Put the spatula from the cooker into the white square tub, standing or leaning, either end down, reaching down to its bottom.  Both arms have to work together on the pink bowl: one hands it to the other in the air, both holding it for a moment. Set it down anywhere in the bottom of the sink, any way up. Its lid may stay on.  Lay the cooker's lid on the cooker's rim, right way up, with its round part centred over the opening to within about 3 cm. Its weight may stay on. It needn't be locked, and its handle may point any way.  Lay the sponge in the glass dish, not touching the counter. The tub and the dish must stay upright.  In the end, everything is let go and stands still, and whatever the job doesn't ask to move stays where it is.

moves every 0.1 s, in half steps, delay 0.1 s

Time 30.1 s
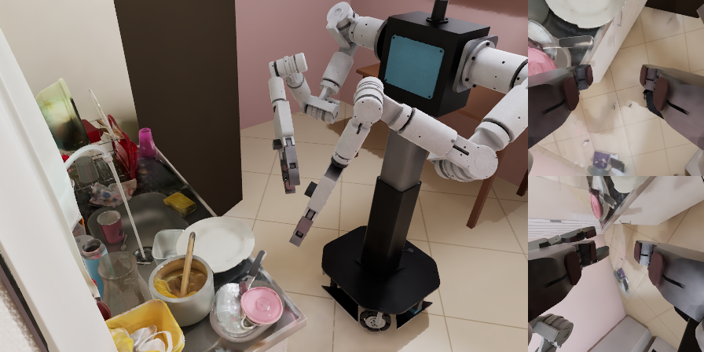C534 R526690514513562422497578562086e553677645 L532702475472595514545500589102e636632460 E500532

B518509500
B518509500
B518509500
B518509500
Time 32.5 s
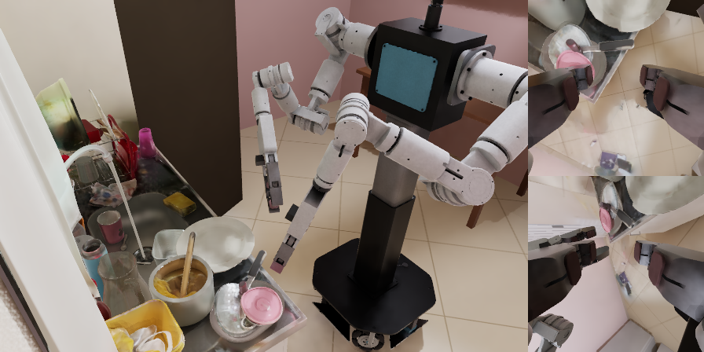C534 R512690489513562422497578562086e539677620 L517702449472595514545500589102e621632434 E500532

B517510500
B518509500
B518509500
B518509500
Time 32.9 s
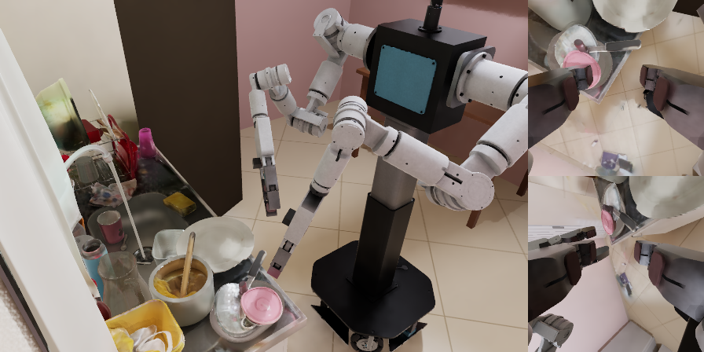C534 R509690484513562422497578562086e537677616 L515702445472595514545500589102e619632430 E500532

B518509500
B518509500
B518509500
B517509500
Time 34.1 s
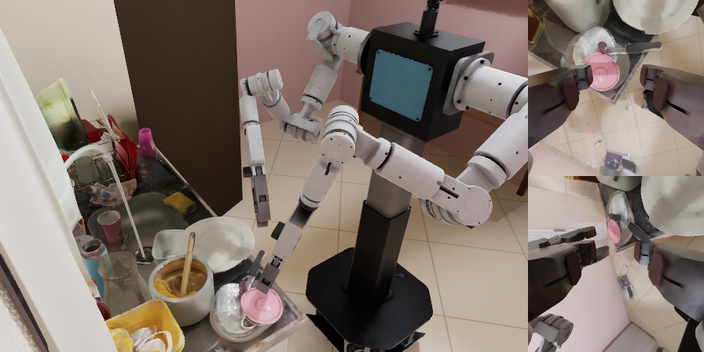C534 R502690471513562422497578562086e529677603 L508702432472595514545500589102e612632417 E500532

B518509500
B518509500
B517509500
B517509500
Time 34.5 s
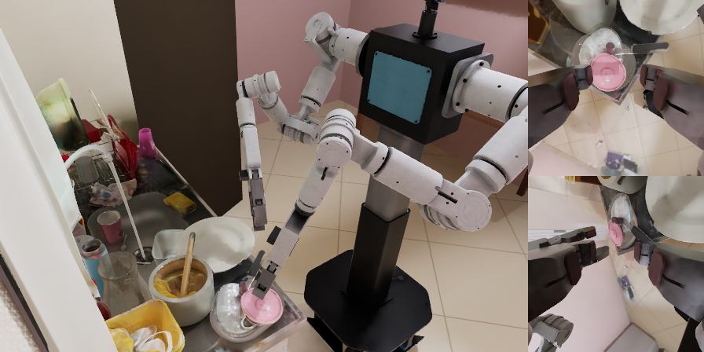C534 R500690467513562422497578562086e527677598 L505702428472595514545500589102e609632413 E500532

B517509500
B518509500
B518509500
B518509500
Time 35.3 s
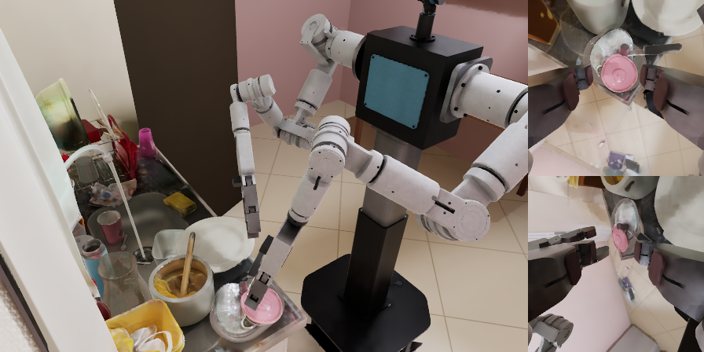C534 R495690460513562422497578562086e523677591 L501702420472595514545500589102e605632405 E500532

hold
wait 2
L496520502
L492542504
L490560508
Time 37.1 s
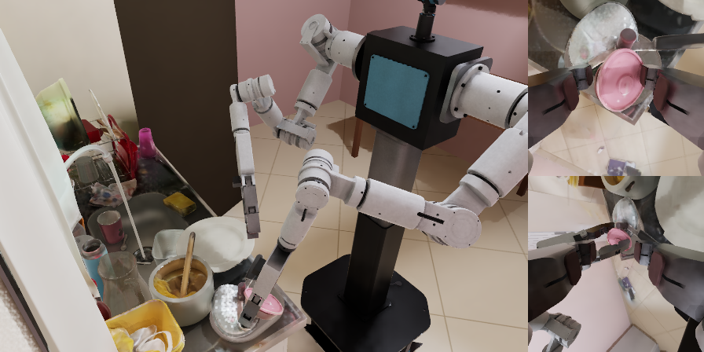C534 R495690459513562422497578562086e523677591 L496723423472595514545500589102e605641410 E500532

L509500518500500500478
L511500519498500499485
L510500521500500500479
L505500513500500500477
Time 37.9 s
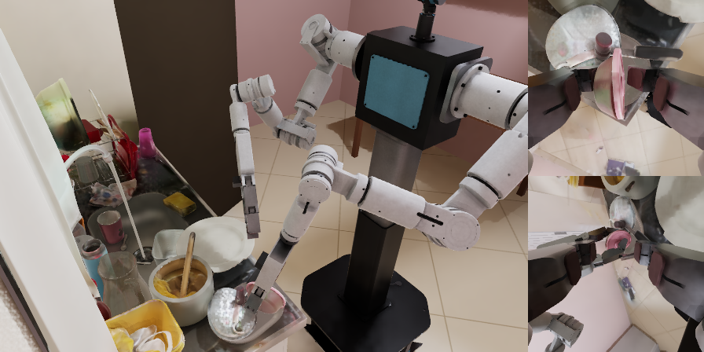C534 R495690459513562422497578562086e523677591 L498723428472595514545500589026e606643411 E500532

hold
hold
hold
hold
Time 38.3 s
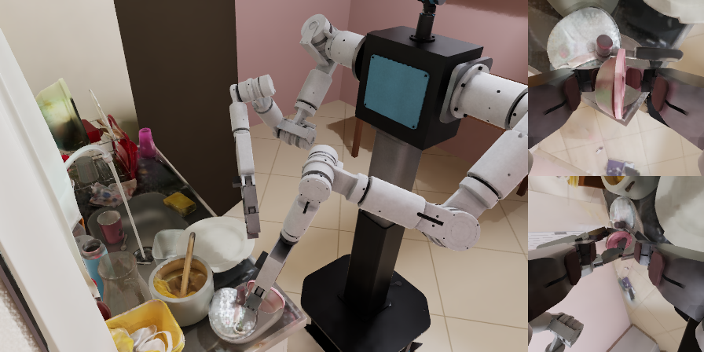C534 R495690459513562422497578562086e523677591 L498723428472595514545500589024e606643411 E500532

hold
L500500500500500500505
hold
L500500500500500500505
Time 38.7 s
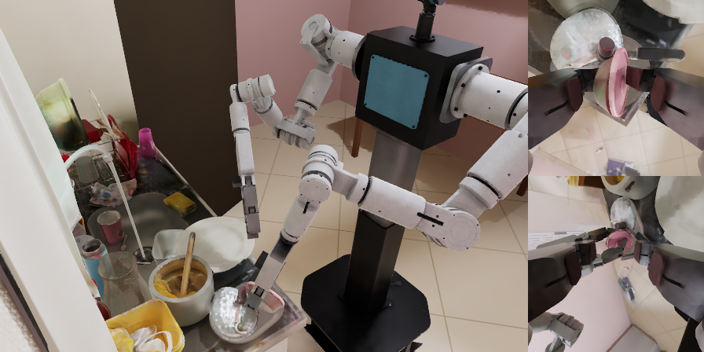C534 R495690459513562422497578562086e523677591 L498723428472595514545500589024e606643411 E500532

hold
hold
hold
hold
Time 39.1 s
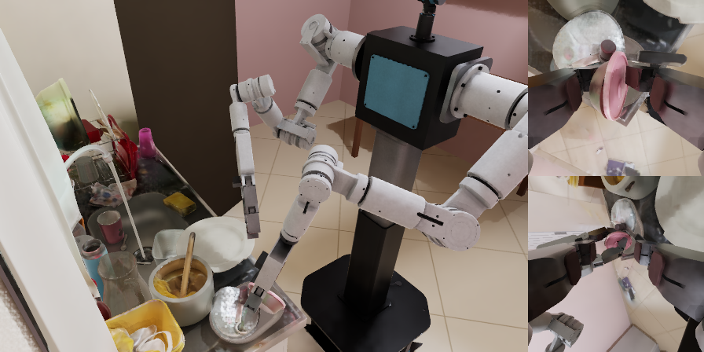C534 R495690459513562422497578562086e523677591 L498723428472595514545500589023e606643411 E500532

L501500498500500500508
hold
hold
hold
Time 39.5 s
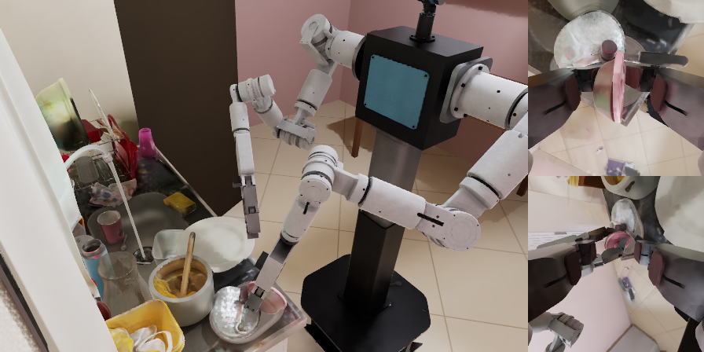C534 R495690459513562422497578562086e523677591 L498723428472595514545500589026e606644411 E500532

hold
hold
hold
L500498500500500500505
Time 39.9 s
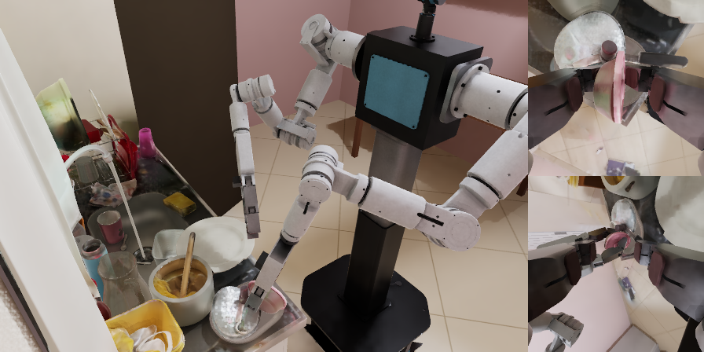C534 R495690459513562422497578562086e523677591 L498723428472595514545500589024e606644411 E500532

hold
hold
hold
hold
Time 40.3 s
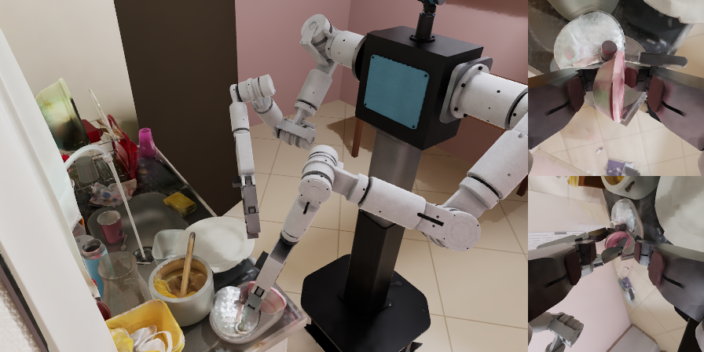C534 R495690459513562422497578562086e523677591 L498723428472595514545500589023e606644411 E500532

hold
hold
hold
hold
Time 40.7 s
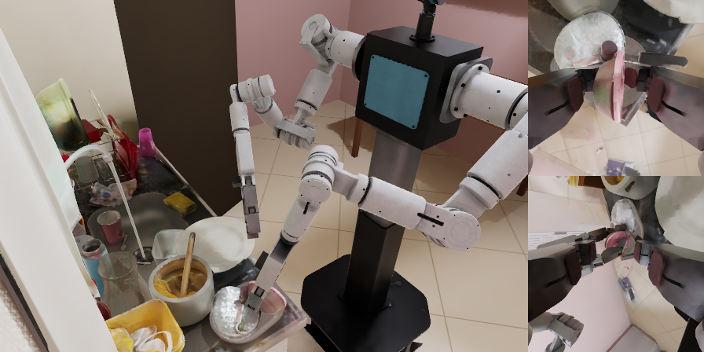C534 R495690459513562422497578562086e523677591 L498723428472595514545500589024e606644411 E500532

hold
hold
L500500500500500500505
hold
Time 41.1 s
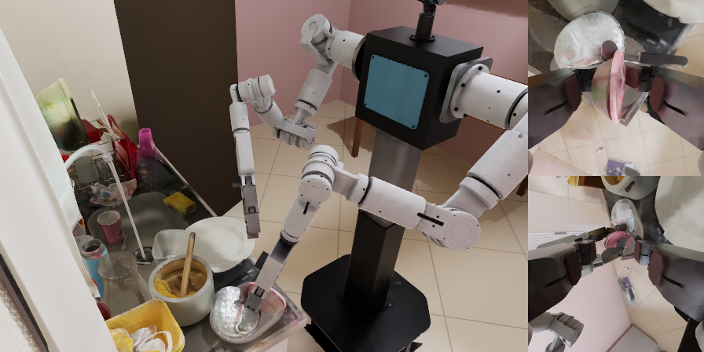C534 R495690459513562422497578562086e523677591 L498723428472595514545500589025e606644410 E500532

hold
hold
hold
hold
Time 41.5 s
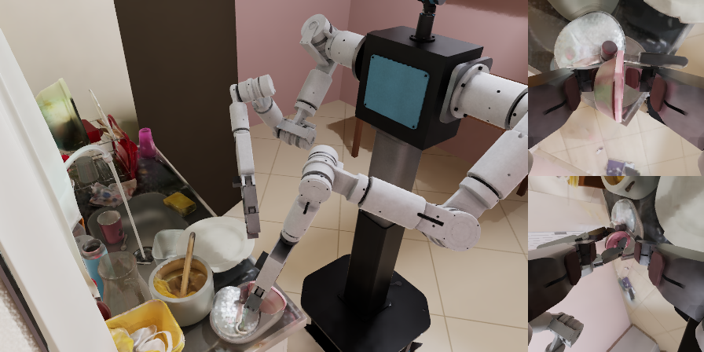C534 R495690459513562422497578562086e523677591 L498723428472595514545500589025e606644410 E500532

hold
hold
hold
hold
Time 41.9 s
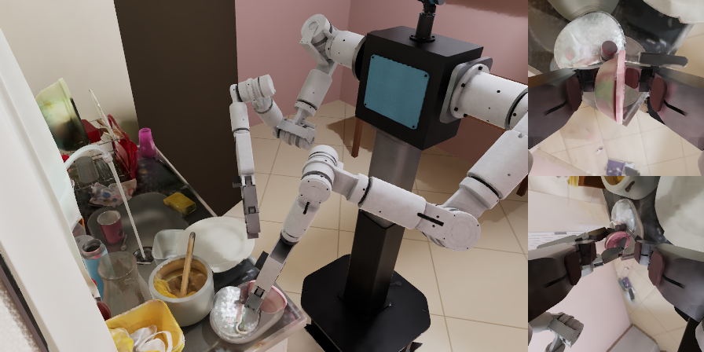C534 R495690459513562422497578562086e523677591 L498723428472595514545500589024e606644410 E500532

hold
L500500500500500500505
hold
L500500500500500500505
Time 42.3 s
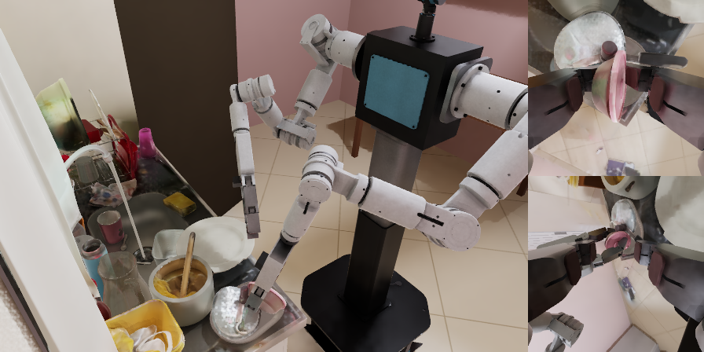C534 R495690459513562422497578562086e523677591 L498723428472595514545500589025e606644411 E500532

hold
hold
hold
hold
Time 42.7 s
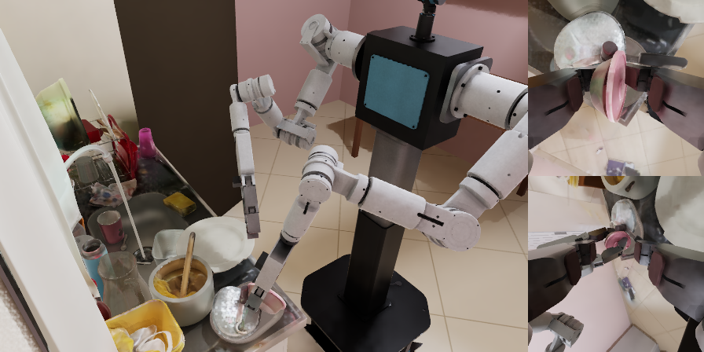C534 R495690459513562422497578562086e523677591 L498723428472595514545500589025e606644411 E500532

hold
hold
hold
hold
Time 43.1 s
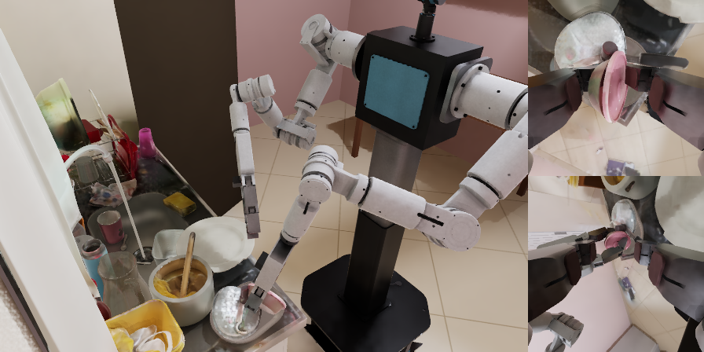C534 R495690459513562422497578562086e523677591 L498723428472595514545500589024e606644411 E500532

L500498500500500500505
hold
L500498500500500500506
hold
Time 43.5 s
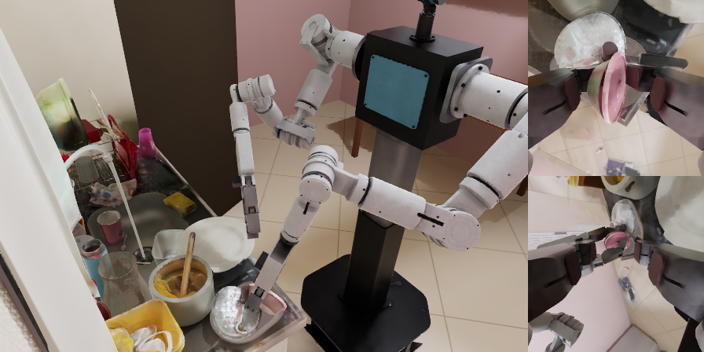C534 R495690459513562422497578562086e523677591 L498723428472595514545500589025e606644411 E500532

L500500500500500500505
hold
hold
hold
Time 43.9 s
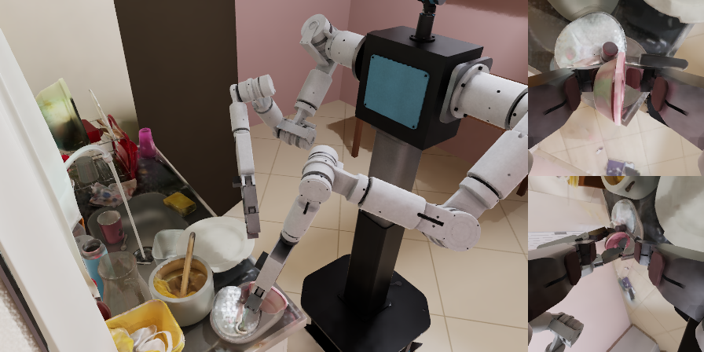C534 R495690459513562422497578562086e523677591 L498723428472595514545500589024e606644411 E500532

hold
hold
hold
hold
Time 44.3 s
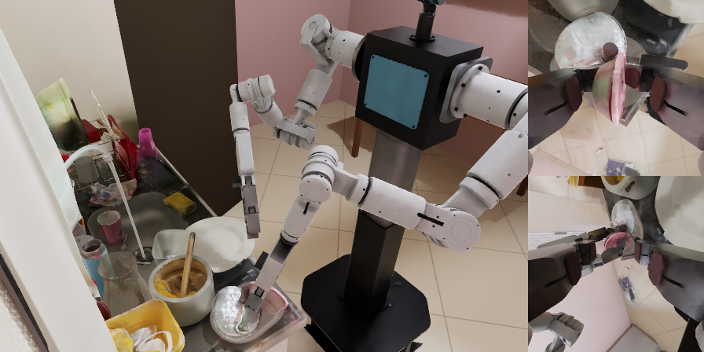C534 R495690459513562422497578562086e523677591 L498723428472595514545500589024e606644411 E500532

hold
L500498500500500500506
hold
hold
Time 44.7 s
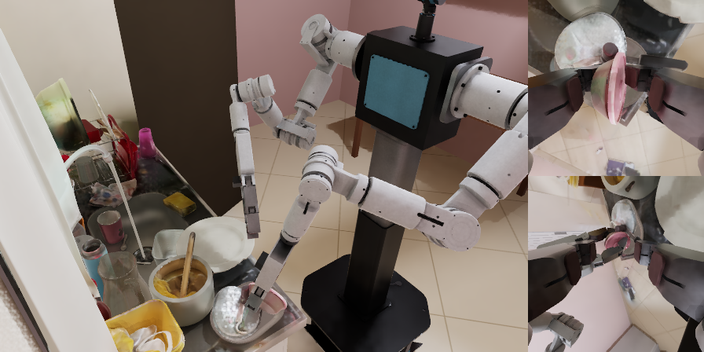C534 R495690459513562422497578562086e523677591 L498723428472595514545500589025e606644411 E500532

hold
hold
hold
hold
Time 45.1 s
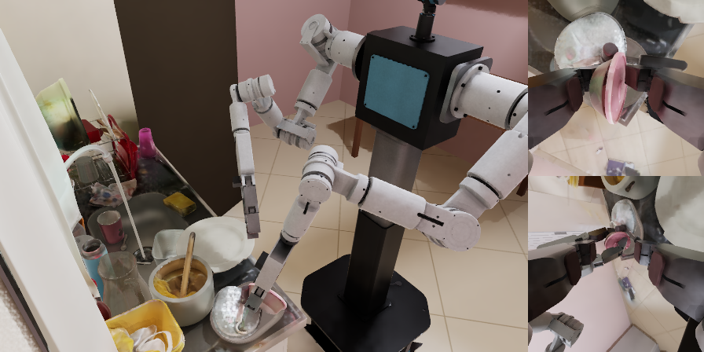C534 R495690459513562422497578562086e523677591 L498723428472595514545500589024e606644411 E500532

hold
hold
hold
hold
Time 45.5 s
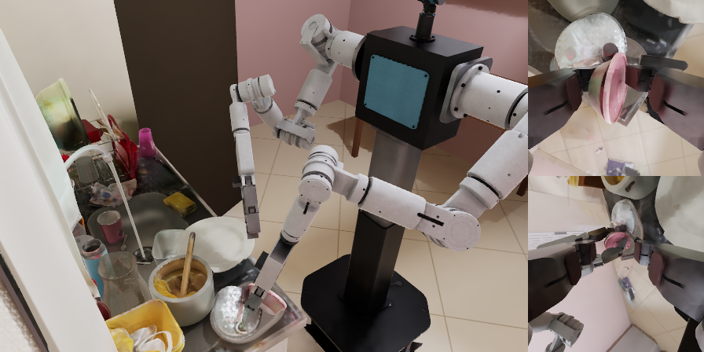C534 R495690459513562422497578562086e523677591 L498723428472595514545500589024e606644411 E500532

L500500500500500500505
hold
L500500500500500500505
hold
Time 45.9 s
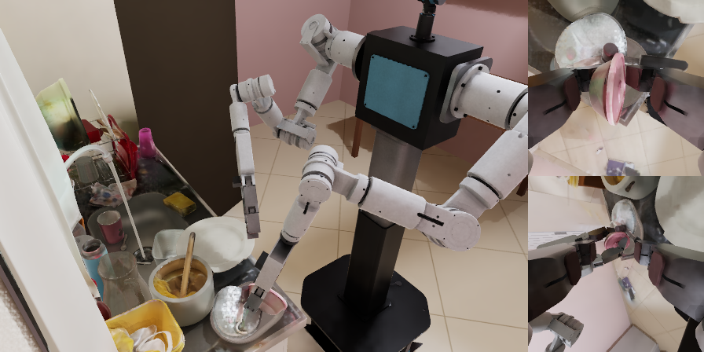C534 R495690459513562422497578562086e523677591 L498723428472595514545500589026e606644410 E500532

hold
hold
hold
hold
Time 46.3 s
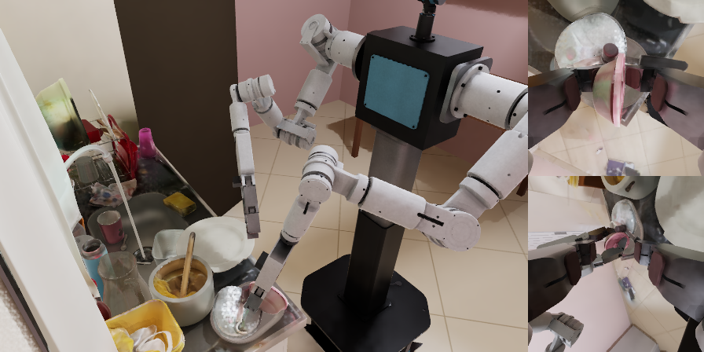C534 R495690459513562422497578562086e523677591 L498723428472595514545500589024e606644411 E500532

hold
L500498500500500500505
hold
hold
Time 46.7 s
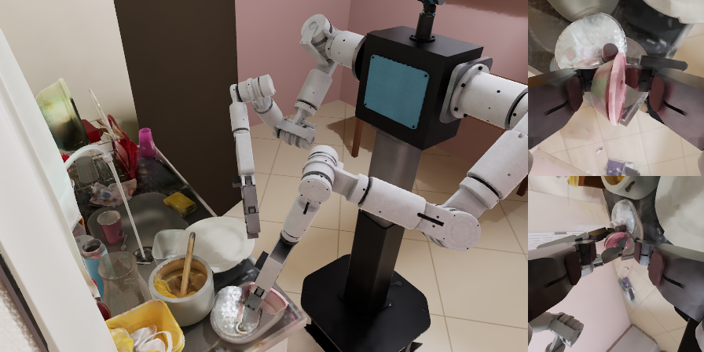C534 R495690459513562422497578562086e523677591 L498723428472595514545500589024e606644411 E500532

hold
L500500500500500500505
hold
hold
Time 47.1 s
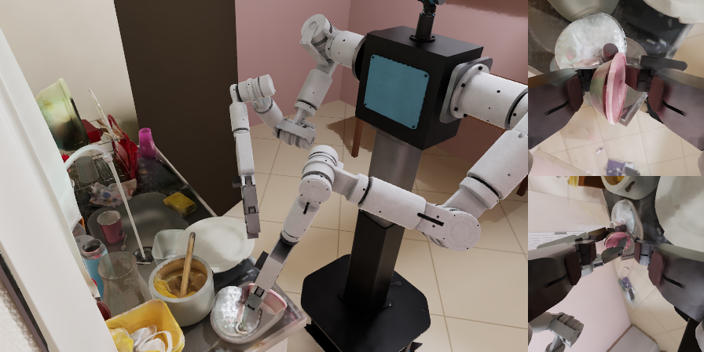C534 R495690459513562422497578562086e523677591 L498723428472595514545500589025e606644411 E500532

hold
hold
hold
hold
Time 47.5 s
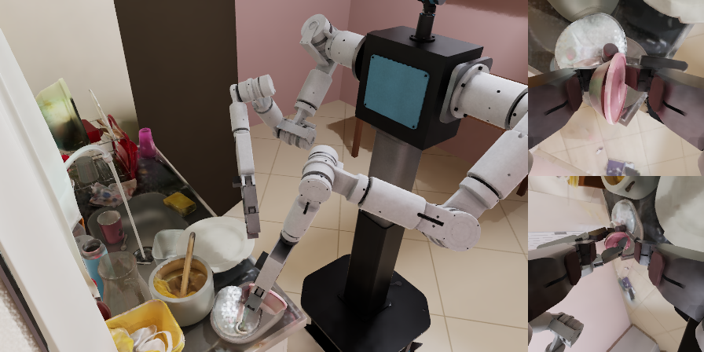C534 R495690459513562422497578562086e523677591 L498723428472595514545500589024e606644411 E500532

hold
hold
hold
hold
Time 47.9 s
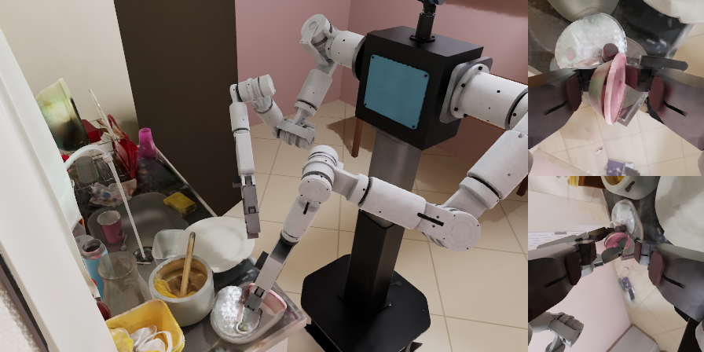C534 R495690459513562422497578562086e523677591 L498723428472595514545500589024e606644411 E500532

hold
hold
hold
hold
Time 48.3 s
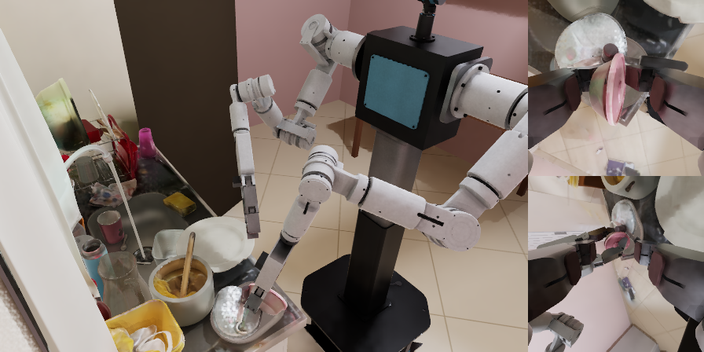C534 R495690459513562422497578562086e523677591 L498723428472595514545500589025e606644411 E500532

hold
hold
hold
hold
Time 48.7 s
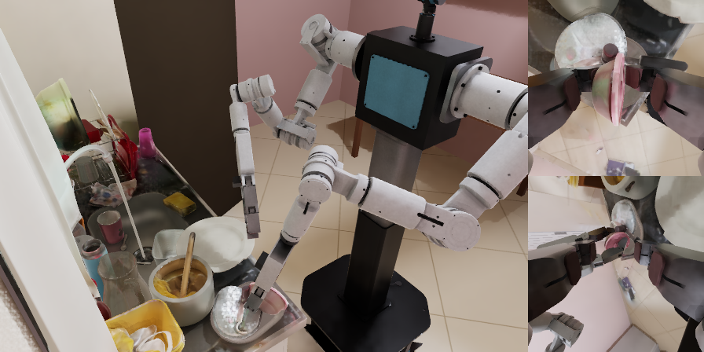C534 R495690459513562422497578562086e523677591 L498723428472595514545500589025e606644411 E500532

hold
hold
hold
hold
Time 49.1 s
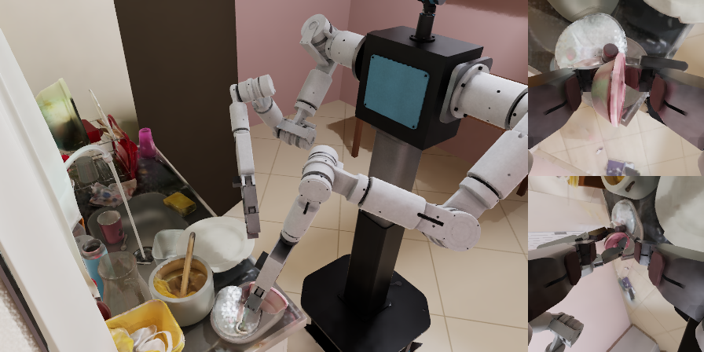C534 R495690459513562422497578562086e523677591 L498723428472595514545500589024e606644411 E500532

hold
hold
hold
hold
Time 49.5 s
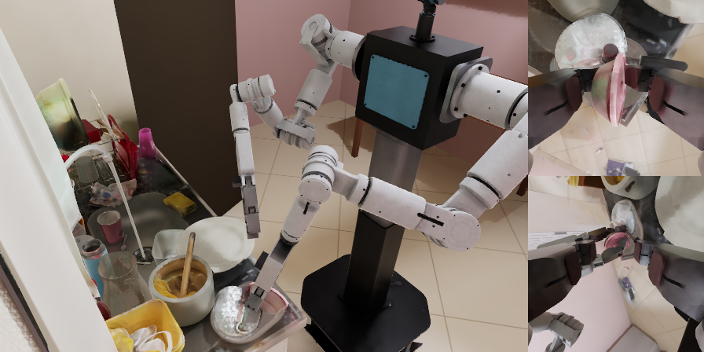C534 R495690459513562422497578562086e523677591 L498723428472595514545500589026e606644411 E500532

hold
L500498500500500500505
hold
hold
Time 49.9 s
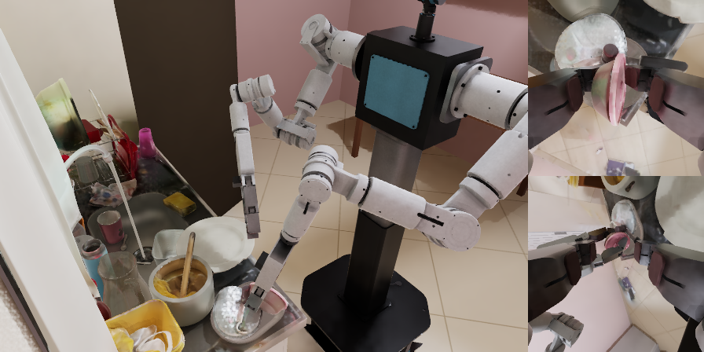C534 R495690459513562422497578562086e523677591 L498723428472595514545500589024e606644411 E500532

hold
hold
hold
hold
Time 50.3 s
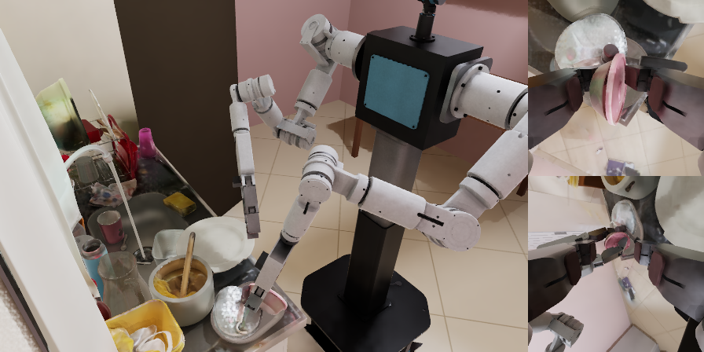C534 R495690459513562422497578562086e523677591 L498723428472595514545500589023e606643410 E500532

R499496497496500499500 L507476497
R501494496493500500500 L513454495
R502494497493502500500e493510532 L517434490503498499505
R504494498493502500500e487508537 L516420487504494501500
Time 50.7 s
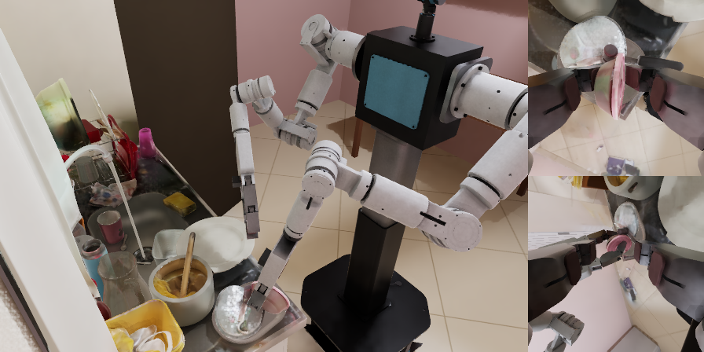C534 R495689458512559420497581559086e523678592 L501718428473595514545499589025e607643409 E500532

R501500503496502499500 L508430488521480505500
R498496499496502499500 L499446494537466506500
R503492495490502501500 L496464492544460506500
R504488493488502499500e513518535 L491474496545460504500
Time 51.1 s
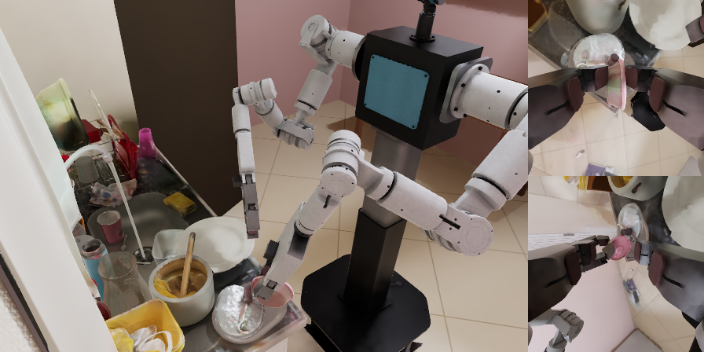C534 R495688458511555417498583555086e523680598 L502704426467590527529483594024e610642404 E500532

R506492494487502498500e510516538 L491480496545460504500
R501492496487504501500 L491480499547460505500
R505494496488504499500 L492482497547460505500
R506488494487502498500 L492482497545458504500
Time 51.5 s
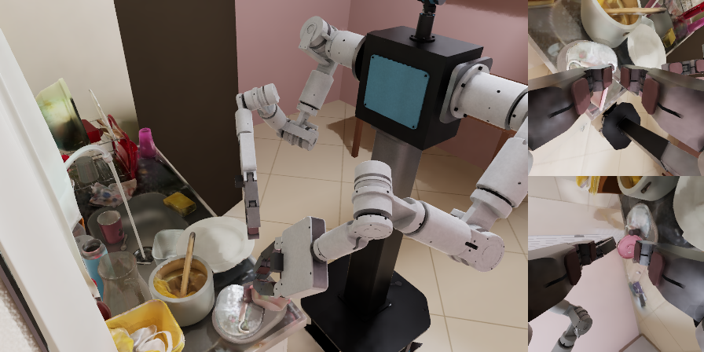C534 R495685456509546411499589546086e528685604 L499699426451574545499448585024e620654404 E500532

R504490493487502498500e517514528 L493484500545458504500
R504490493488504499500e514512529 L493484500547460505500
R505494496491504499500 L493484500547460505500
R505494496491502499500 L492482502545460504500
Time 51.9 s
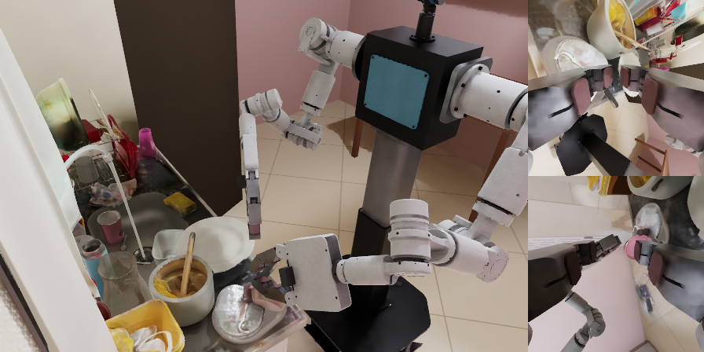C534 R497682455508538408501592538086e532687608 L497695425436558550480425563024e629667410 E500532

R503490495488502499500 L493484503545460504500
R503490495488502499500 L493482503546460507500e533566604
R503494495491502499500 L493484503546460507500e531560615
R502496497e502502518 L492482504547460505500
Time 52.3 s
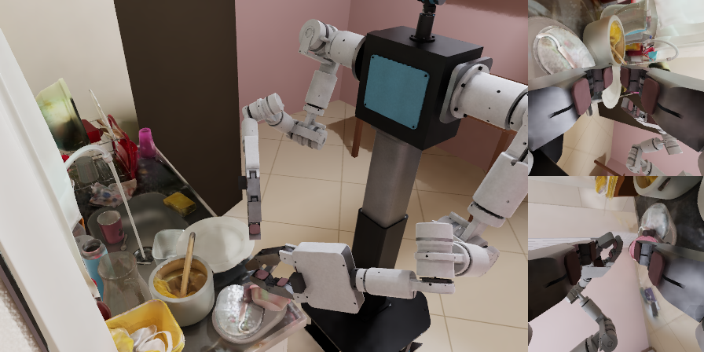C534 R497681454506531405501595531086e537689611 L495690425419539545470408526024e637681428 E500532

R502496497496502499500e497502519 L494484506544462503500
L494484506541464503500
R503498499496500499500 L494486506531474504500e541522568
R502494497494500501500 L497492505522482503500e512506561
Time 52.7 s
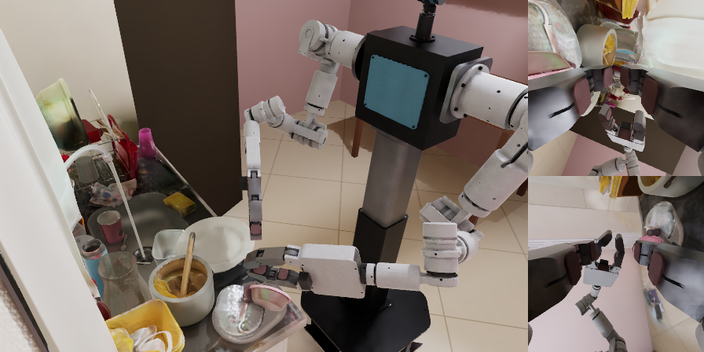C534 R498679453505527404502596527086e538690614 L493686425408524531471405488024e641688452 E500532

R501498498 L502504504507492500500
L497494505e497498512
L497494501e522508479
Le521508480
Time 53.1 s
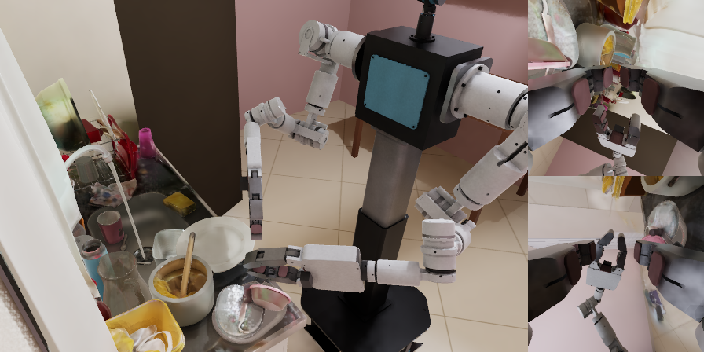C534 R498679452505525403501597525086e539690614 L493686425406522527472406481024e640688461 E500532

Le517506482
Le517506482
Le518508483
Le517506482
hold
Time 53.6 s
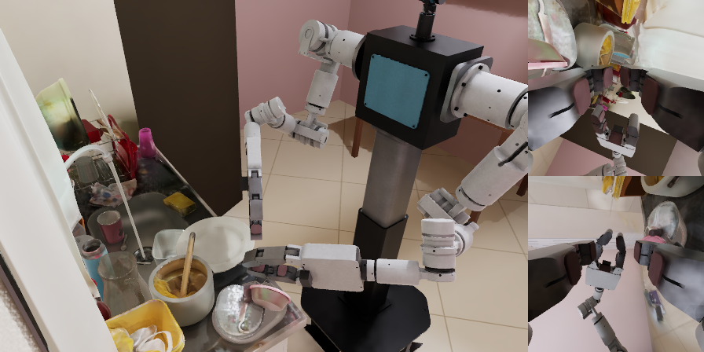C534 R498679452505525403501597526086e539690615 L493686425406522527472406481024e642688460 E500532

hold
hold
hold
hold
hold
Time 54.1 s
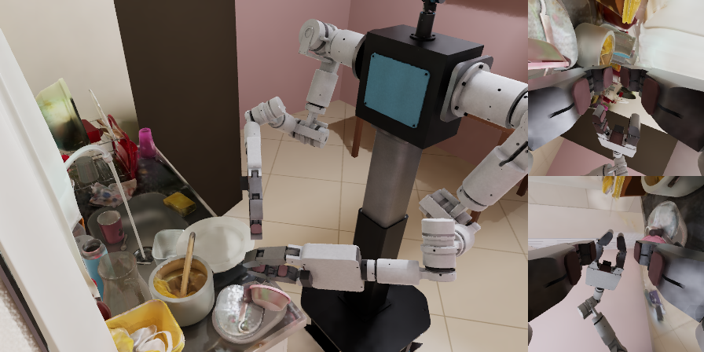C534 R498679452505525403501597525086e539690615 L493686426406522527472406481024e643688459 E500532

hold
hold
L504502498491510499500
L508506496481518497500
L511510488468530493510e510486360
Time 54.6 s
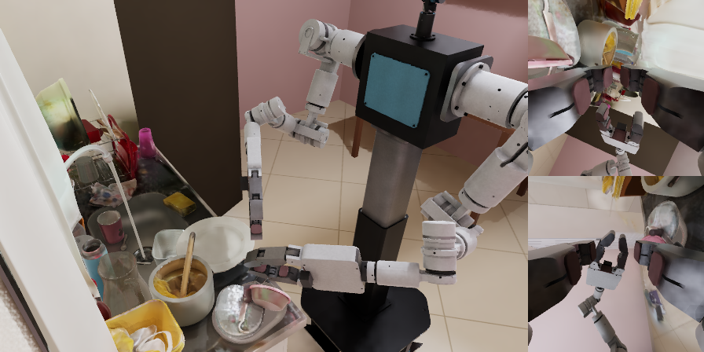C534 R498679452505525403501597525086e539690615 L494687426408524530470406486024e643687453 E500532

L514510486460538492510e501466334
L519516479453542490510
L518512481453544490506
L515512481451546491509
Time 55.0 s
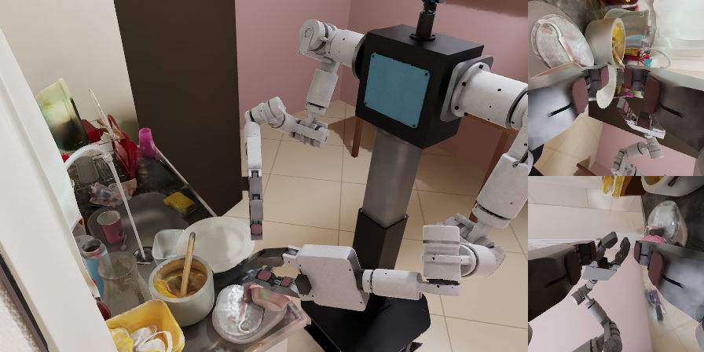C534 R498679452505525403501597525086e539690615 L498692424423543547466410528041e640677421 E500532

L515510481451546491507
L515510481452546489509
L516510484452546489506
L515508486452546492509
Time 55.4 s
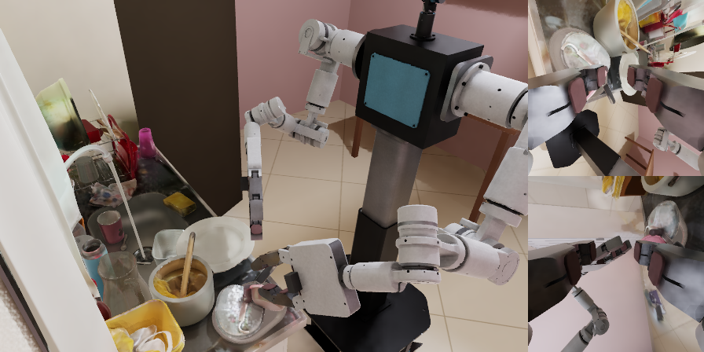C534 R498679452505525403501597525086e539690615 L501695422442563551476427563054e629660403 E500532

L513510487452546492507
L515512488451544491510
L515510488451546491507
L514508490458542491508
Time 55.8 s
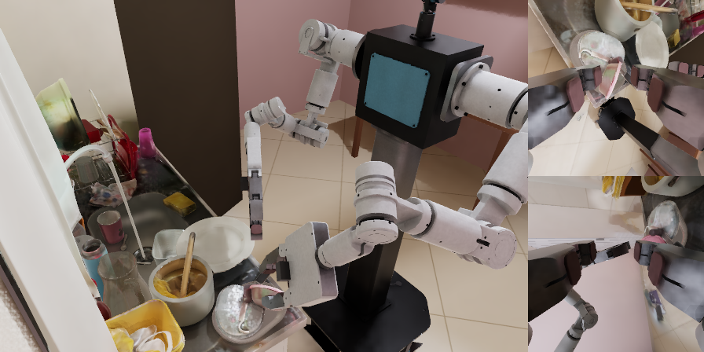C534 R498679452505525403501597525086e539690615 L505699419463584541499456590069e617641398 E500532

L512506493462536491505
L508506496470528494500
L505504496481520497500
L503502499491510499500
